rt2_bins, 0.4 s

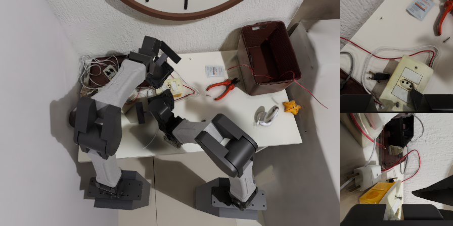R 398 59 61, 89 25 -39, 39 5 92, 0. L 412 102 92, 37 -35 -86, -71 -71 -2, 21. Camera -25 31 855, 38 2 -93, 7 -100 1

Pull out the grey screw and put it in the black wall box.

0 128 128 128 128 128 128 255 128 128 129 128 129 128 184
